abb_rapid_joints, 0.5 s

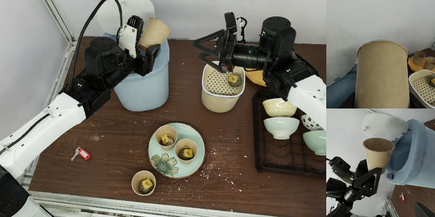R joints 26 112 100 1 -46 63, 444 -38 336, 29 95 -15, 28 -23 -93, 85. L joints -32 102 88 0 0 0, 481 105 322, 83 -50 -24, -52 -86 1, 59. Camera -2 7 862, 46 8 -89, 4 -100 -7
T_ROB_R: MoveAbsJ [26.3,112.1,99.9,1.1,-46.1,63.0], vmax, fine, tool0;
T_ROB_R: g_MoveTo 84.8;
T_ROB_L: MoveAbsJ [-32.0,101.7,88.1,0.2,-0.3,-0.3], vmax, fine, tool0;
T_ROB_L: g_MoveTo 58.7;

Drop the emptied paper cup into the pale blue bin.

T_ROB_R: MoveAbsJ [35.6,90.3,62.9,10.1,-26.9,22.2], vmax, fine, tool0;
T_ROB_R: g_MoveTo 85.4;
T_ROB_L: MoveAbsJ [-24.2,102.1,91.8,-7.0,6.7,1.9], vmax, fine, tool0;
T_ROB_L: g_MoveTo 80.8;
